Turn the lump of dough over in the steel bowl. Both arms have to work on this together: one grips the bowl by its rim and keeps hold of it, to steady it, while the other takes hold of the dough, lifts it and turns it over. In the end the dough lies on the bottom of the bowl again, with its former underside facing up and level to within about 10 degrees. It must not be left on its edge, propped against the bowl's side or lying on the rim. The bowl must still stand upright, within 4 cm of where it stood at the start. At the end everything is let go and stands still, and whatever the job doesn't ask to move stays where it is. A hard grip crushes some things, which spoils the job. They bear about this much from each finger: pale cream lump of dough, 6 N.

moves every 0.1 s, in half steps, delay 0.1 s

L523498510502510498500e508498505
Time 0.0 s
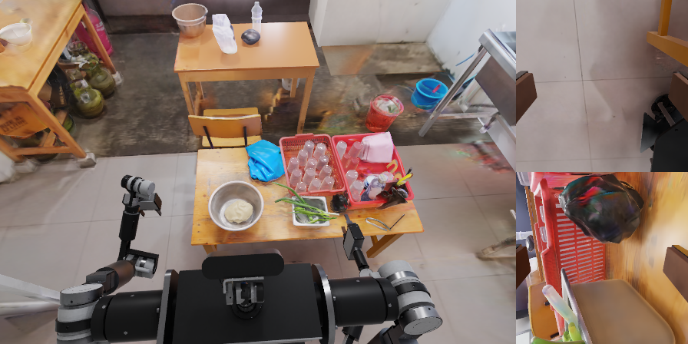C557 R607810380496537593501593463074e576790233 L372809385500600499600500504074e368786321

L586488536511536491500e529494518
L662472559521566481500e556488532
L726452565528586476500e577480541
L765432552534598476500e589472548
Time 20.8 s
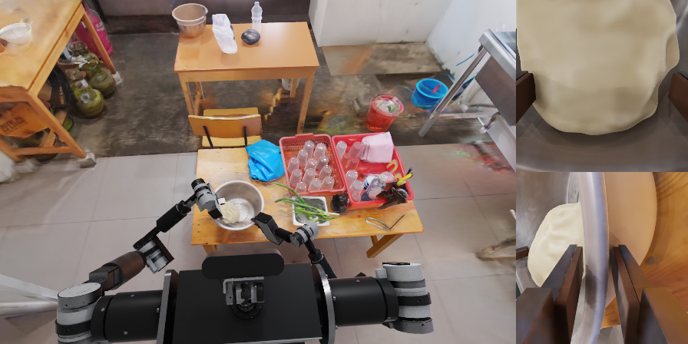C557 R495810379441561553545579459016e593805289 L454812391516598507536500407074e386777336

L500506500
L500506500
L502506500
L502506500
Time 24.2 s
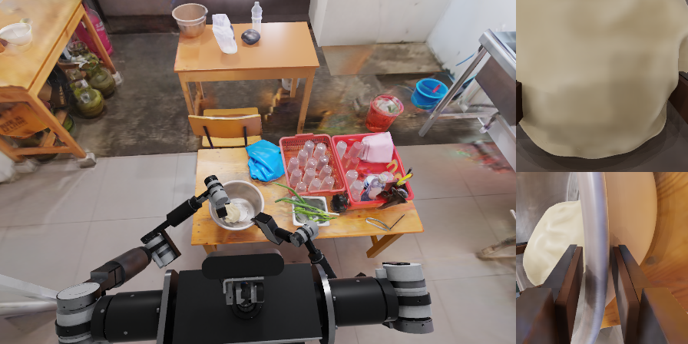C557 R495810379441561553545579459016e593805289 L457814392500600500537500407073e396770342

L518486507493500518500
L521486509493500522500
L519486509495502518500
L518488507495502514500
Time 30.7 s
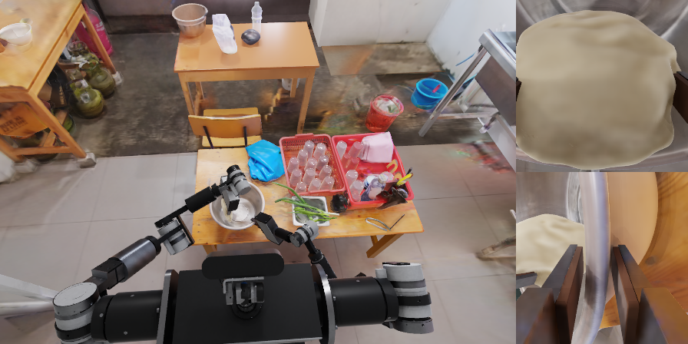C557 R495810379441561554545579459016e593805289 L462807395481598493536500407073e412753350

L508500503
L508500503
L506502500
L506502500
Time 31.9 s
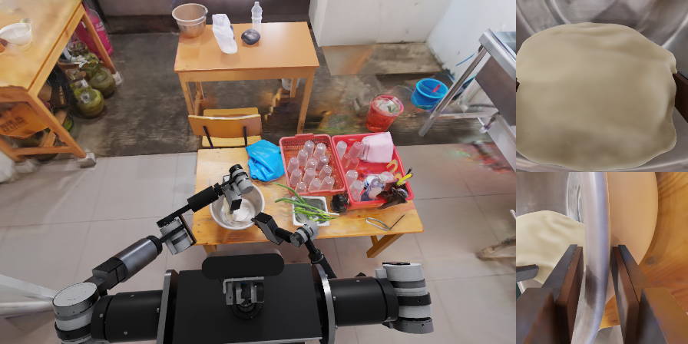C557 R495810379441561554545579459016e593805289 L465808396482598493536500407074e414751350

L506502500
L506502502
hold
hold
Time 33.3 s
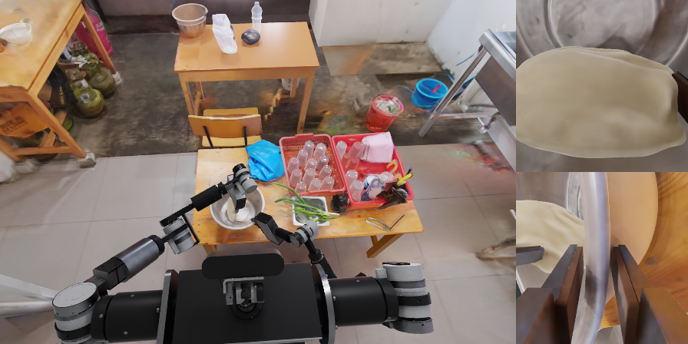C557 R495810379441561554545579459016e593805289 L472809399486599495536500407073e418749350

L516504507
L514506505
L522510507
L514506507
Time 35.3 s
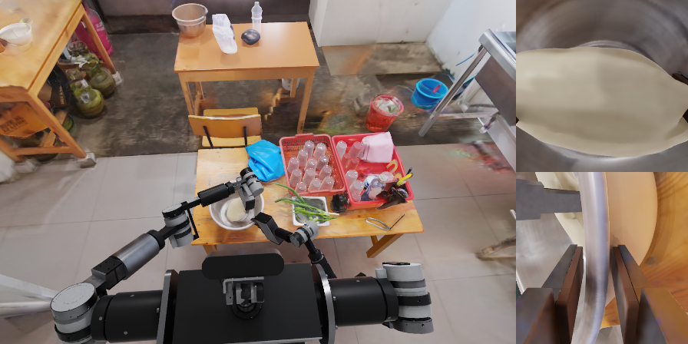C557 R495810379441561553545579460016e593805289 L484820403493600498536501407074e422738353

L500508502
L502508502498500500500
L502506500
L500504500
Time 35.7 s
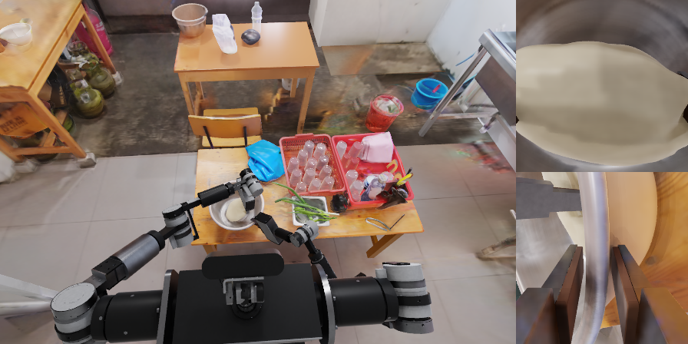C557 R495810379441561553545579459016e593805289 L484821403494600498536500407074e422739353

L500504502
L500506502500500500500
L500506502
L500506502
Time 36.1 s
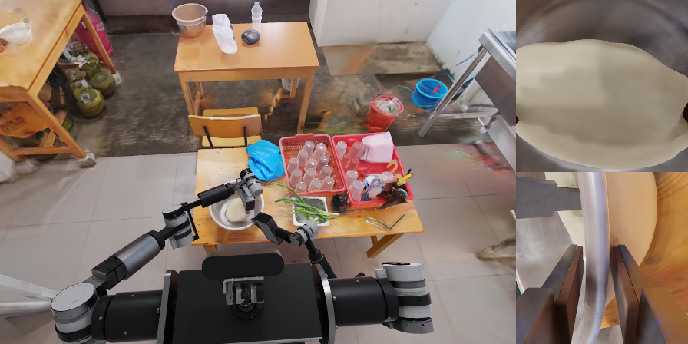C557 R495810379441561553545579459016e593805289 L484822403495600498536500407074e422739353

L500506500
L500504500
L500504502500500500500
L500506502
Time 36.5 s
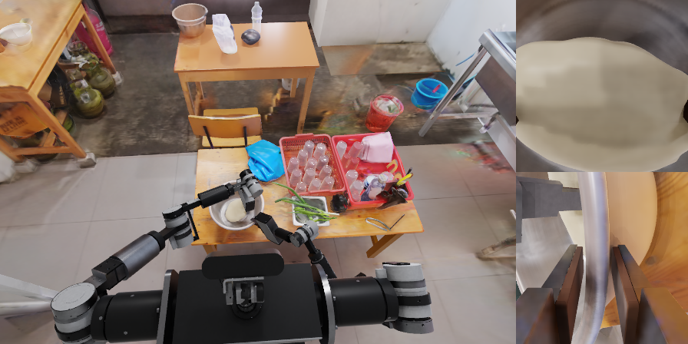C557 R495810379441561553545579459016e593805289 L484823403495600498536500407074e422740353

L500506500
L500504500
hold
hold
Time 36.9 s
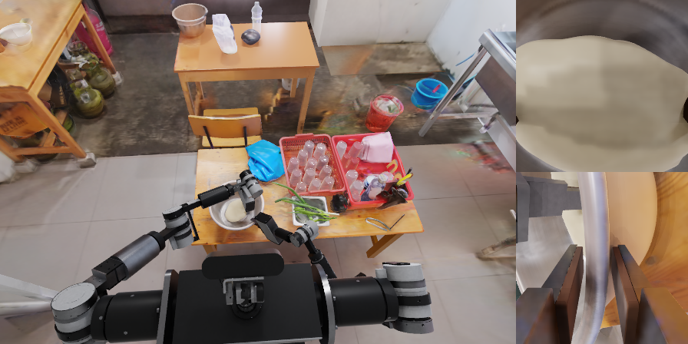C557 R495810379441561553545579459016e593805289 L485824403495600498536500407074e422740352

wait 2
L500502502500500500514
L502504502
L506500502
L510496505
L510484505
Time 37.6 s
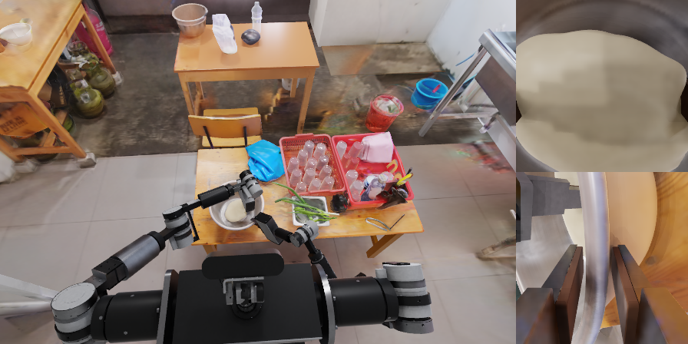C557 R495810379441561553545579459016e593805289 L485824404496600499536500407075e422740352

L506474502
L506474502
L504474502
L500472502
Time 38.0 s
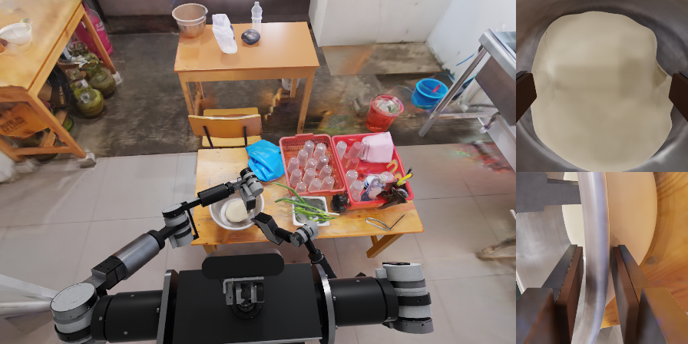C557 R495810379441561553545579459016e593805289 L486819404496600499536500407075e422738353

L498472502
L498472500
L498478500
L500490502e498516494
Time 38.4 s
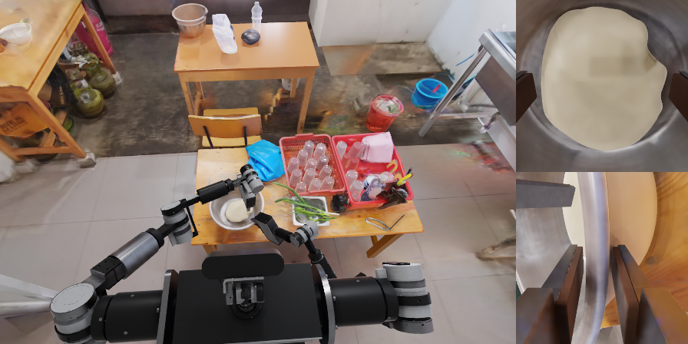C557 R495810379441561553545579459016e593805289 L485814404495600498536500407075e422735354

Le503518492
Le500514494
Le498512496
Le498512496
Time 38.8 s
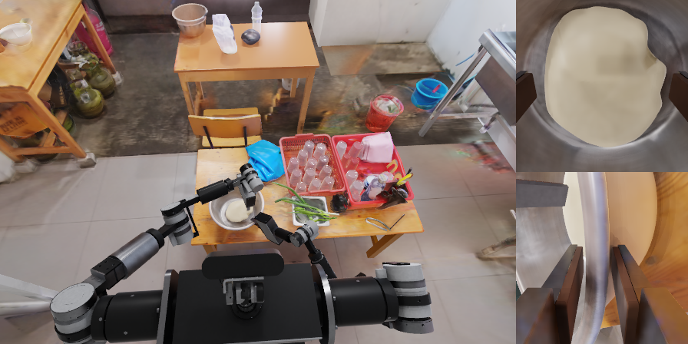C557 R495810379441561553545579459016e593805289 L485813404495600498536500407075e421736354

Le498512496
Le498512496
R500500500500500500540 L496488498502500496500
R500502500500500500540 L492476497502500494500
R500500500500500500540 L488476497503498492500
R500500498500500500520 L490474497503498492500e475546490
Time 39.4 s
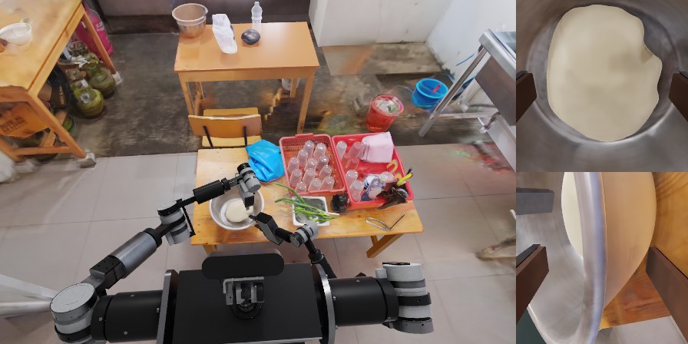C557 R495810379441561553545579459061e593805289 L484810403498600500536500407075e417738355

R500500500500500500507 L490478497502500494500e487550483
L494480494503500490500
L488478495505500490500
L486478495505500490500
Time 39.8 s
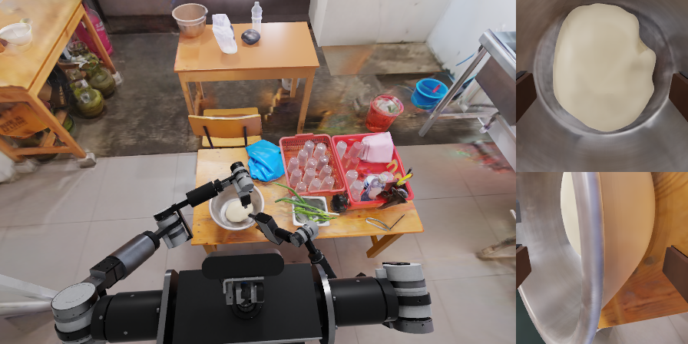C557 R495810379441561553545579459073e593805289 L482804403504600502536501407075e411745354

L488478495503500490500e475532490
L486478495503500490500e479534489
L488478493503500488500
L492486497502498494500
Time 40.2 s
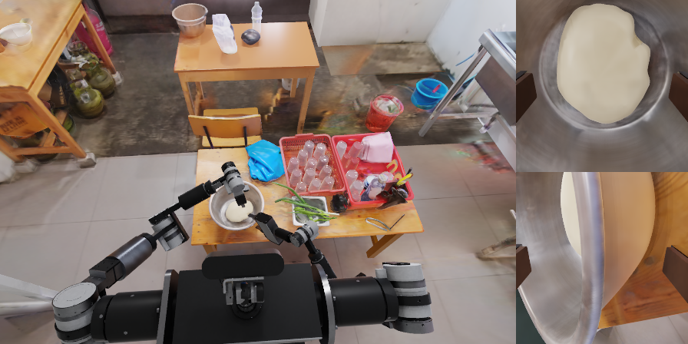C557 R495810379441561553545579459073e593805289 L480799402512599505536500407075e405751353

R504494496 L490488497502498494500
R509490491 L484484495505500490500
R511490491 L480482493505500488500
R511490491 L480482493503500488500
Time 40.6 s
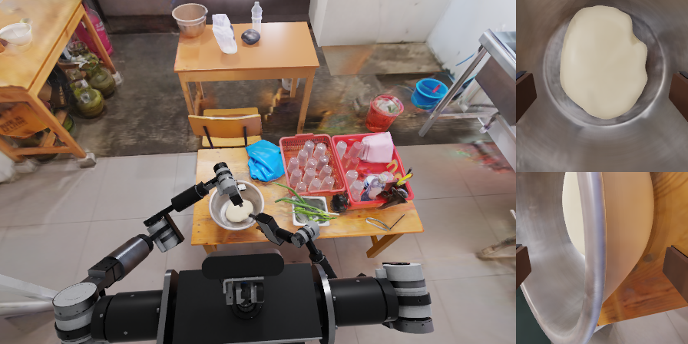C557 R496809378441561553545579459074e594805288 L477795401518598508536501407075e399754352

R511490491 L480482493503500490500
R509492493 L484484495505500492500e479524489
R509492493 L484486495505498490500e481524487
R509490491 L482484493503498490500
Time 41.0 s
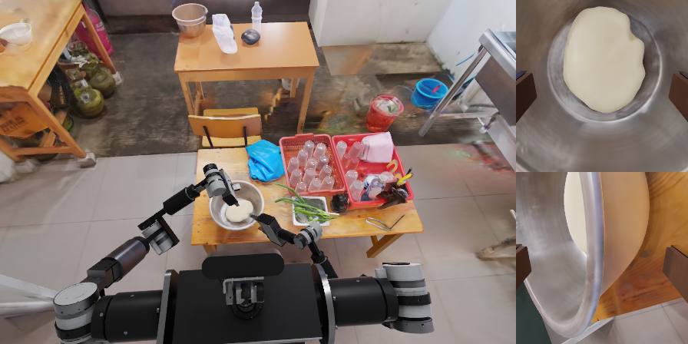C557 R498807376441561553545579459074e595806287 L474791399526596511536501407075e393759350

R509490491e497500486 L480484493503500490500
R509492493e497500486 L482486493503500490500
R509492493 L484488493503500492500
R506494494 L486488495502500494500
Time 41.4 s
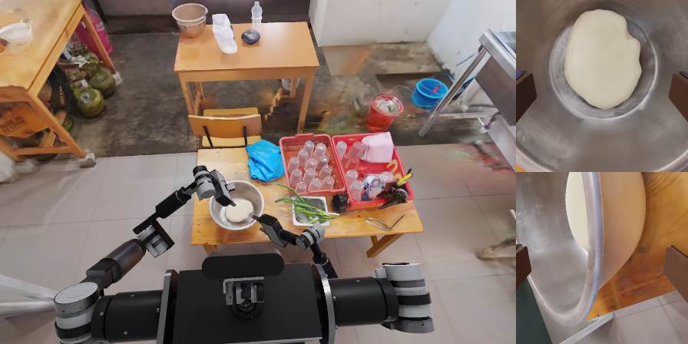C557 R500804374441561553545579459074e595806286 L470788398532594513536500407075e387763348

R506494494 L486488495502500494500
R506494494 L488490495502500494500
R506494494 L490492495
R506496494 L490492497500500496500
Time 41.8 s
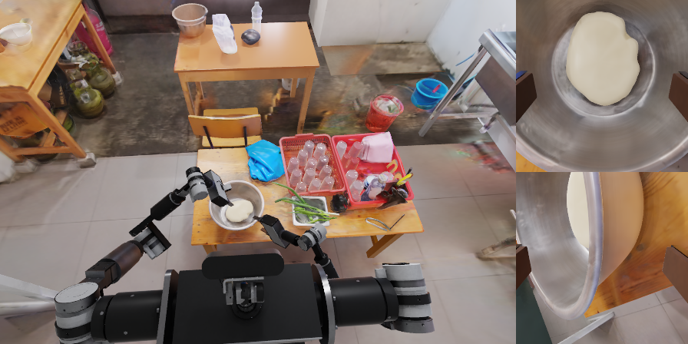C557 R502803373441561553545579459074e595806285 L468785397536592515536501407075e383764347

R504496496 L490492497
R504496496 L492494497502498498500
R504496496e495500488 L494494498502498496500
R504496496e493500485 L494494498
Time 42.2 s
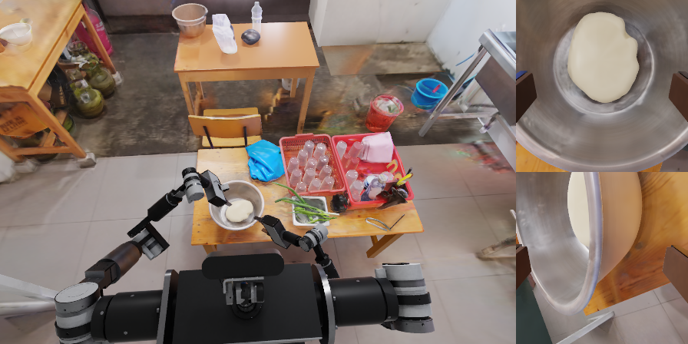C557 R503802372441561553545579459074e595806285 L466784396538591516537501407075e382765346

R502496496 L494496498
R502498496 L494496498
R504498496 L494496498500500498500
R504498498 L496496500
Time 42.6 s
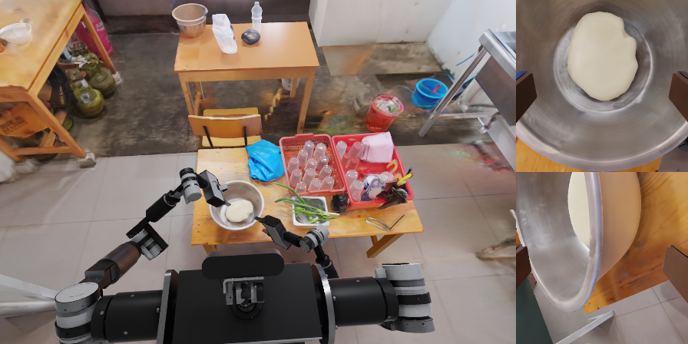C557 R503801371441561553545579459074e595806283 L465783395539591516537500407075e380766345

R502498498 L496496500
R502498498 L496496500502500498500
R502498498 L496496500
R502498498 L496498498
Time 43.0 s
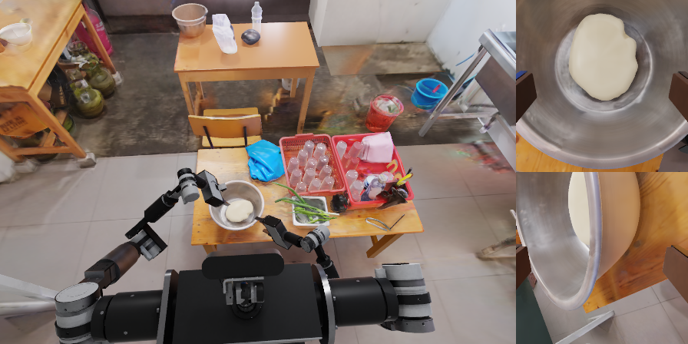C557 R504801371441561553545579459074e595806283 L464782395540590517537501407075e379766345

R502498498e493500487 L496498498
R502498498e493500487 L496498498500500498500
R502498496 L498498500
L496498500
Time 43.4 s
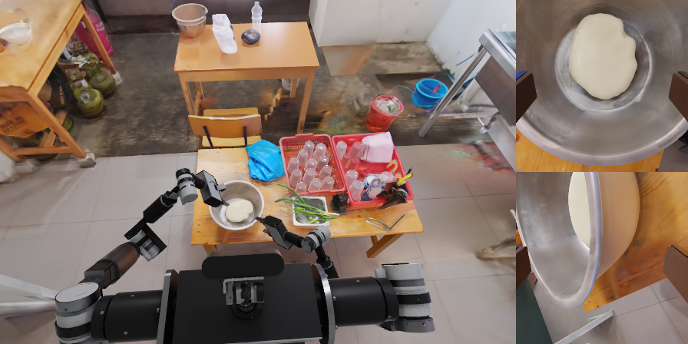C557 R504800371441561553545579459074e594806282 L463781395541590517537501407075e378766345

R502498498 L496496498
L496496498500500498500
hold
hold
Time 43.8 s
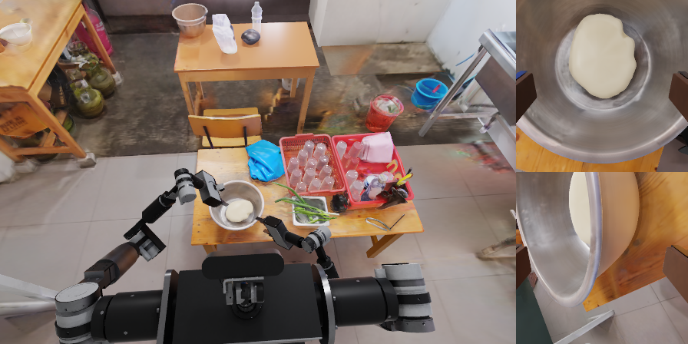C557 R504800370441561553545579459074e594806282 L463781395542589517536500407075e378767344

hold
hold
hold
hold
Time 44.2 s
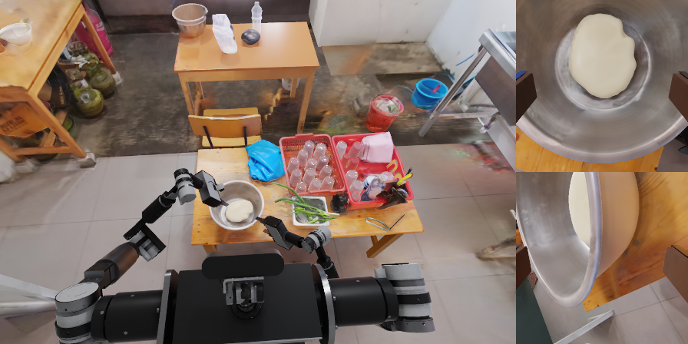C557 R505800370441561553545579459074e594806282 L463781395542589517537500407075e378767344

hold
hold
hold
hold
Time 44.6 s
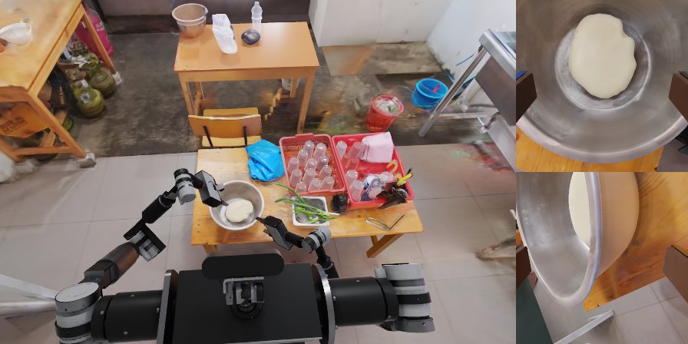C557 R505800370441561553545579459074e594806282 L463781395542589517537500407075e378767344

hold
hold
hold
hold
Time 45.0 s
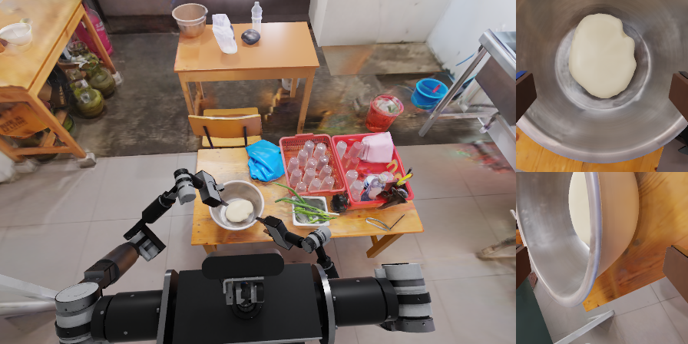C557 R505800370441561553545579459074e594806282 L463781395542589517537500407075e378767344

done
